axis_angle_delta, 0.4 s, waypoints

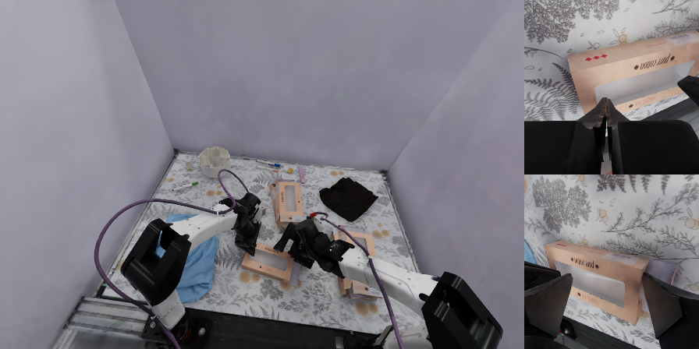R 257 -18 57, 46 38 -80, -18 -85 -50, 85. L 247 103 48, 2 -35 -94, -20 -92 34, 0. Camera -42 64 805, 66 4 -75, 10 -99 3

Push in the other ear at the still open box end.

right position: -2.3 -2.4 -0.1; rotation: -0.86 0.51 -0.02 4.4; gripper: 8.4
left position: 0.1 0.2 -0.8; rotation: 0.93 0.11 0.36 1.3
